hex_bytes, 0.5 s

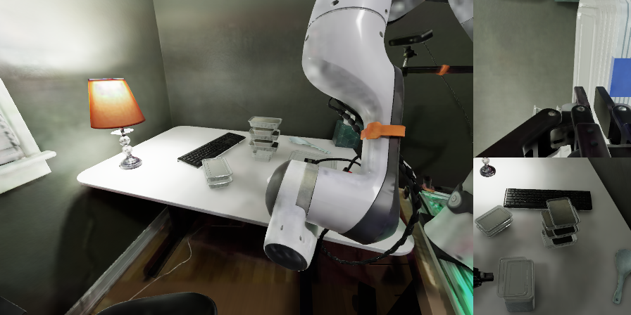R 229 287 492, 45 3 89, -1 100 -3, 14. Camera 414, 0 45 89, 100 0 0

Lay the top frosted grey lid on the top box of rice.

7F78248BD835802805D82
